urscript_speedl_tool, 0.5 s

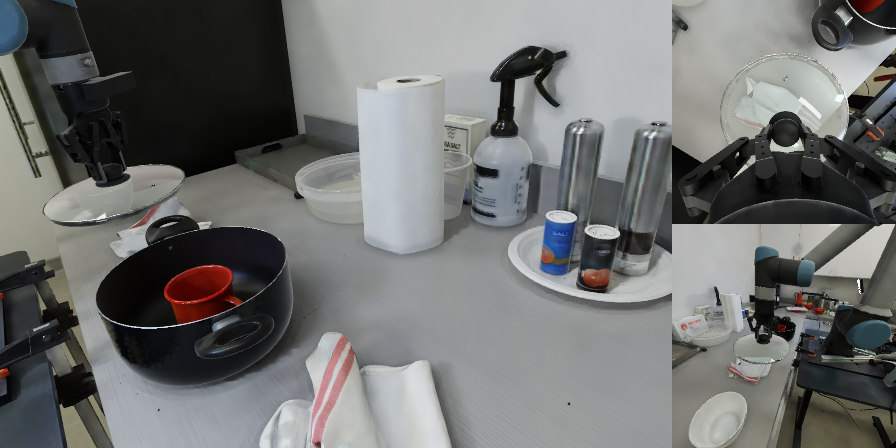R -435 208 749, 0 100 6, -26 5 -96, 42. Camera 387, -4 43 90, 100 10 0

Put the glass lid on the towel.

speedl(in_tool([0.050, 0.032, 0.104, 0.00, 0.00, 0.00]), a=5)
rq_move(248)
